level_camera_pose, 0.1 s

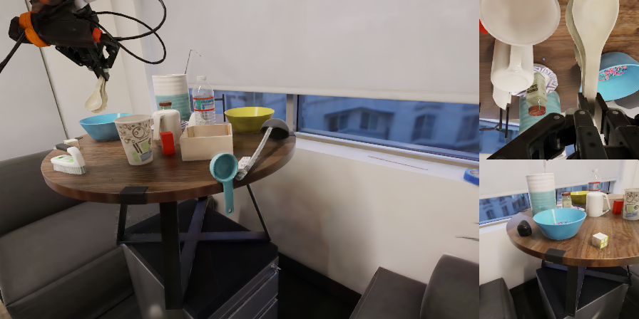R -328 23 643, -9 78 62, -100 -9 -3, 10. Camera 241, -1 37 93, 100 4 0
R418506411491578562400491497010

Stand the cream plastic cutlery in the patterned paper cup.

R420504411490574566401492495000
